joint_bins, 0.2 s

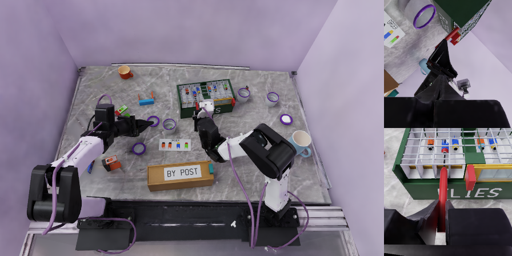R joints 43 112 46 52 34 8, 410 -44 97, 97 14 -20, 15 -99 0, 12. L joints -4 77 38 -3 33 -98, 332 159 161, 59 -59 -55, 71 6 70, 0. Camera -164 16 965, 51 -3 -86, -1 -100 2

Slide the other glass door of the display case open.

128 128 127 128 128 128 0 128 128 128 128 128 128 0
